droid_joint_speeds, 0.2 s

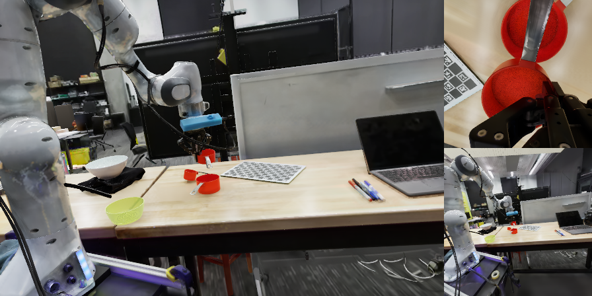R joints -29 5 14 -135 10 145 -65, 521 -117 114, 13 8 -99, -66 75 -2, 4. Camera -373 -599 386, 90 38 -23, 36 -93 -12

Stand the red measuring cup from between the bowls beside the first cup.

[-0.12, 0.04, -0.14, -0.07, 0.15, 0.23, 0.04, 1.00]
